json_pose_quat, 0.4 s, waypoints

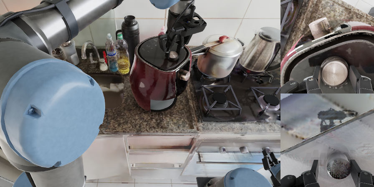R 249 -684 -172, 100 -1 0, 1 91 42, 50. L 450 -123 329, 0 0 -100, -45 89 0, 46. Camera -110 -5 751, 64 1 -77, 1 -100 -1
{"right": {"position": [0.249, -0.684, -0.172], "rotation": [0.691, 0.155, 0.690, 0.148], "gripper": 0.050}, "left": {"position": [0.450, -0.123, 0.329], "rotation": [0.000, -0.231, 0.973, 0.000], "gripper": 0.046}}

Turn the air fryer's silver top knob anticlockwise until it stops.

{"right": {"position": [0.248, -0.687, -0.165], "rotation": [0.676, -0.195, 0.681, -0.204]}, "left": {"position": [0.451, -0.124, 0.328], "rotation": [0.000, -0.600, 0.800, -0.001]}}
